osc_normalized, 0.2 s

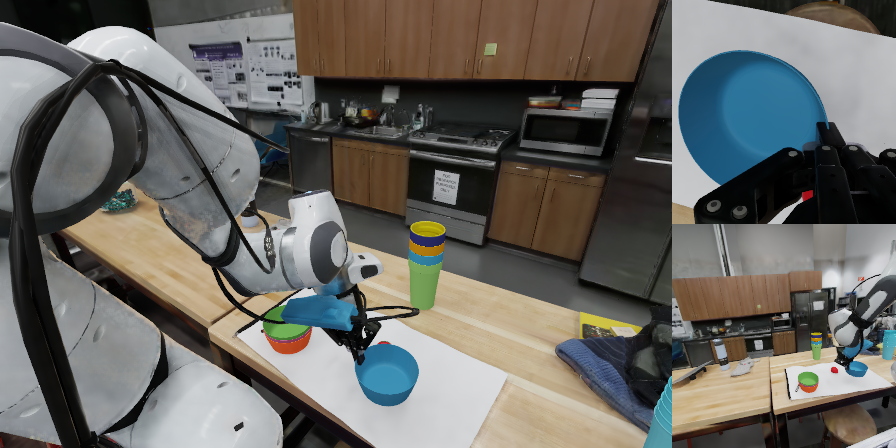R 324 -49 105, 0 -26 -97, 0 97 -26, 2. Camera -135 -297 647, 77 48 -43, 51 -86 -4

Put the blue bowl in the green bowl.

[0.010, 0.037, 0.116, 0.000, 0.000, 0.000, 0.99]
